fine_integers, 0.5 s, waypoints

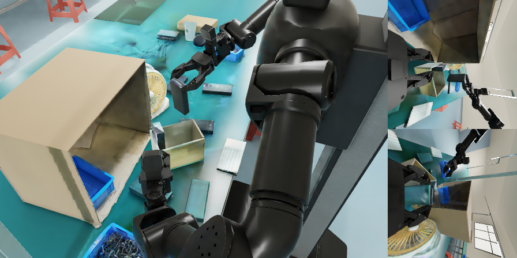R 397 -104 241, 39 88 -29, 92 -40 0, 66. L 351 171 173, 47 -85 -24, -88 -48 0, 30. Camera 7 705 872, 27 -67 -69, -93 -38 0
39695,-10360,24102,-17625,-11542,-13118,6629,35061,17141,17286,17866,-10594,14014,2962

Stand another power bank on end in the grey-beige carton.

37773,1209,30262,-19507,-8395,-15745,4668,35062,17140,17287,17875,-10579,14026,2956
